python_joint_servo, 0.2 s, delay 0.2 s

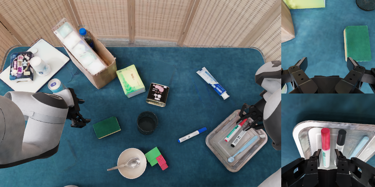R joints -11 32 -24 -121 17 114 -49, 349 -481 38, -42 38 -83, -69 -72 3, 29. L joints -22 0 23 -161 -76 154 93, 368 226 75, 20 -42 -89, -90 -43 0, 83. Camera 161 -7 865, 36 -1 -93, 4 -100 2
right.servo_j([-0.191, 0.552, -0.427, -2.108, 0.300, 1.982, -0.852])
right.gripper.move(0.029)
left.servo_j([-0.389, 0.009, 0.402, -2.803, -1.335, 2.690, 1.618])
left.gripper.move(0.083)

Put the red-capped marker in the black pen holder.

right.servo_j([-0.216, 0.588, -0.406, -2.071, 0.329, 1.969, -0.872])
left.servo_j([-0.389, 0.003, 0.403, -2.806, -1.330, 2.689, 1.614])
left.gripper.move(0.084)
